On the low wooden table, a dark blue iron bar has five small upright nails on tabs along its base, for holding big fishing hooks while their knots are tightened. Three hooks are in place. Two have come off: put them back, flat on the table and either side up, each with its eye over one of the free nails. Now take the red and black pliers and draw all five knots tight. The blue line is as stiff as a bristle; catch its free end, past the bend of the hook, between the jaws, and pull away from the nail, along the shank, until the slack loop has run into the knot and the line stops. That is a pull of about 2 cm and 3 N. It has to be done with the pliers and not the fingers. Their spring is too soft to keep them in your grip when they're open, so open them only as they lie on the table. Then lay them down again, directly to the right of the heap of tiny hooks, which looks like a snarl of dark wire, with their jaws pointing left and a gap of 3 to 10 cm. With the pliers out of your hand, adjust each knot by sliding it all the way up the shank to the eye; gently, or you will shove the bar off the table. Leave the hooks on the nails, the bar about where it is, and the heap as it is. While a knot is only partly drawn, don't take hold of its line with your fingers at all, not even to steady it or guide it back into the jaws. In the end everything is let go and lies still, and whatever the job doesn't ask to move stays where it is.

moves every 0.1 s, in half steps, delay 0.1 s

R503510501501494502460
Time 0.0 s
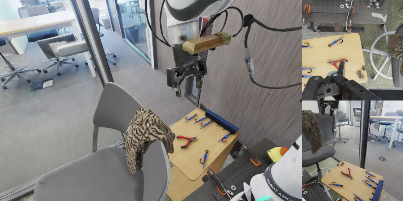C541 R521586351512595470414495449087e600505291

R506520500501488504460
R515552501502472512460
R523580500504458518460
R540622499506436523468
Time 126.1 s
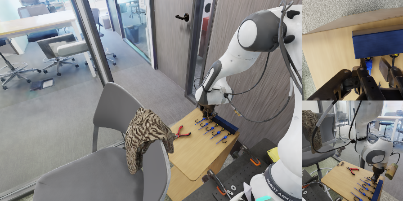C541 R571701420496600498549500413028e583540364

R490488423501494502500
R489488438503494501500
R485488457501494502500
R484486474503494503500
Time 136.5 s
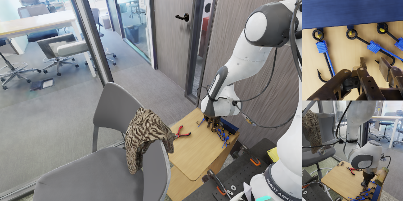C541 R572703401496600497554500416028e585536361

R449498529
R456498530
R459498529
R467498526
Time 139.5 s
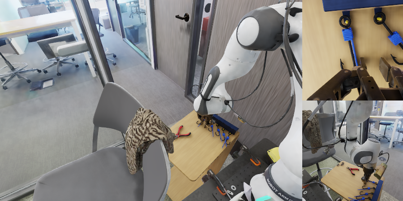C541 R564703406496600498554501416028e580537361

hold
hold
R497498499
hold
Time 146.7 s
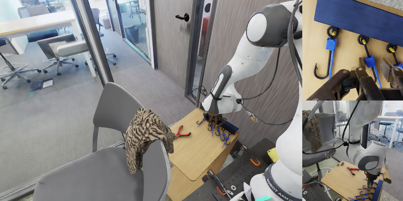C541 R577703405497600496582500442032e588537363

R499498503505494502500
hold
R501500496
R502500493
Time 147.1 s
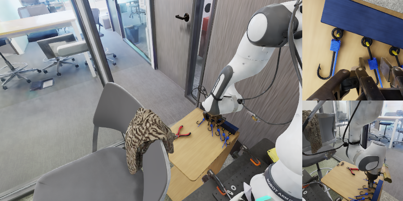C541 R576703406496600498583502444032e589537363

R500498494
R501498496
hold
hold
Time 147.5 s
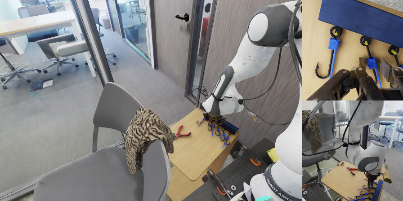C541 R576703406496600498583503445032e589537363

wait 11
R496498499500506500490
R494498500498510501490
R485498501498522501493
R478498503497532499500
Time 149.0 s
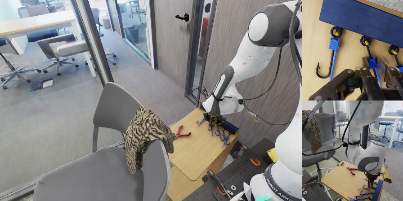C541 R576703406496600499583503444021e589537363

R470498506497538499500
R465500510497542499500
R468500511497536499500
R473502514497530499500
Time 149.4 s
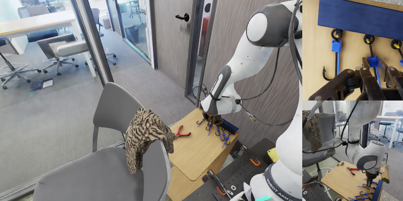C541 R574703406496600499573503432021e587537362

R483502512497522499500
R489504510496516499500
R493504509496510499500
R494504506496508499500
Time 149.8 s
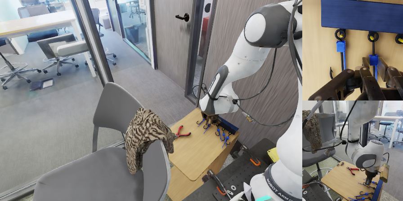C541 R572702407495600500567503426021e586537362

R494506506496508499500
R493506505496508499500
R493506505496506499500
R493506505
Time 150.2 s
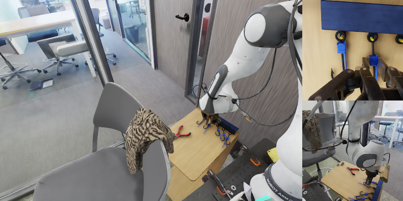C541 R572702407495600499566502424021e586537362

R496506501
R500506500
R504508499
R504508499
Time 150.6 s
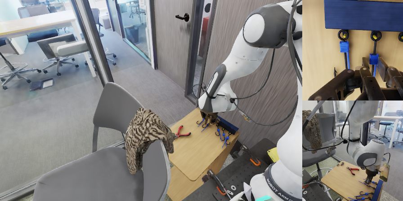C541 R571702408495600498565501424021e585537362

R503506501
R501504502
hold
hold
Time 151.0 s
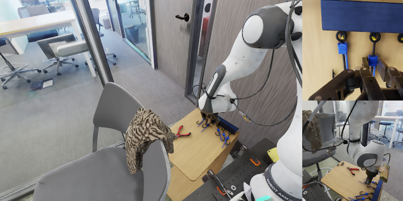C541 R571703408496600497564501424021e585538363

hold
hold
R500498500502500499479
R500498500502500499479
R503498501502500499483
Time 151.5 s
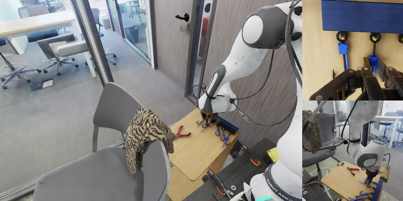C541 R571703408496600498564501424016e585538363

R503498503502500499486
R509498507502500499486
R515500512502500499486
R518500515
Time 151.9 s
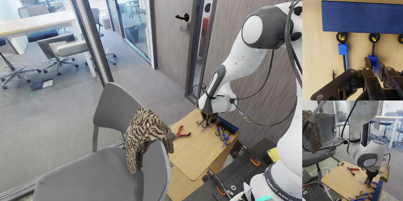C541 R571703408496600498564501424014e584538363

R521500518
R524500521
R527502522
R526502519
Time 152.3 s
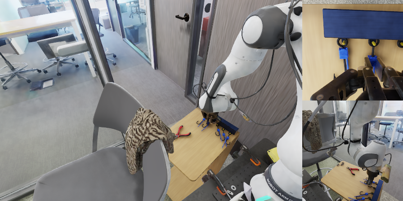C541 R573703409496600498564501423014e585538363

R523502517
R517502513
R514502510
R512502509
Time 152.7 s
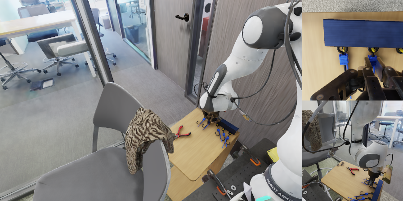C541 R574703411496600499563502423014e585538363

R511502507
R511502507
R511502507
R508502504
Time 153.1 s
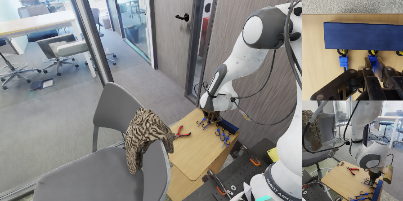C541 R575703411496600499564502423014e586538363

R505500502
R505500502
R505500502
R505500502
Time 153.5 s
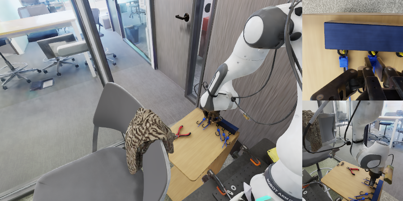C541 R575703412496600498565501424014e587538364

R505500502
R502500499500502500517
R497498497500502500517
R497490497500502500517
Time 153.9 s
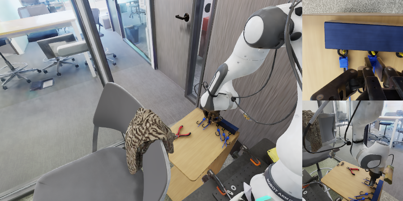C541 R576703412496600498565501424019e587538364

R494482494500500500508
R490468489
R489454487
R488448485
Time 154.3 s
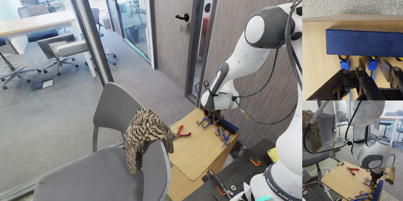C541 R577702413496600499564502423032e588538363

R489446481
R493456473
R496466463497494499500
R509476440497478499500
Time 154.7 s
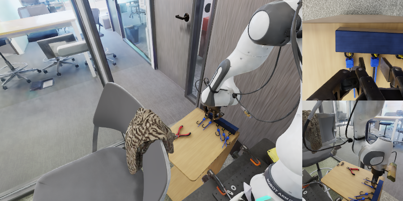C541 R576698415495600500564503423032e588535361

R522480418497462499500
R533482400500448500500
R538480391503440501500
R529488401503446503500
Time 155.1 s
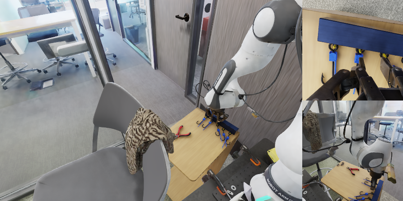C541 R582698408497600497577501437032e591533360

R516496414503454503500
R500502439505472502500
R486508460505484502500
R481504475505492502500
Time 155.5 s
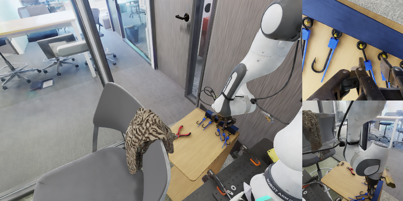C541 R587700398497600497589501454032e595532359

R481504481503496501500
R481500483
R482498485
R482496485
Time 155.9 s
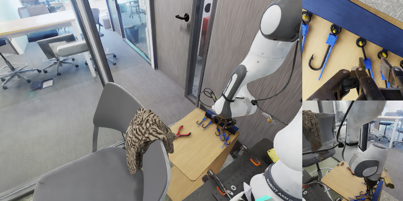C541 R587701397496600497590502456032e595533360

R482496485
R484496484
R487496488
R493496492
R497496497502500499495
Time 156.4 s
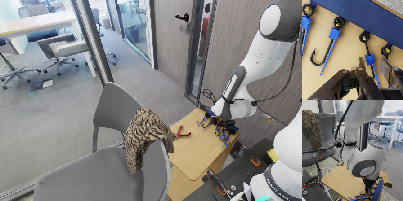C541 R585701395496600498590503457032e595533360

R500496500
R503496501e508496497
R504496501e509496497
R507496502
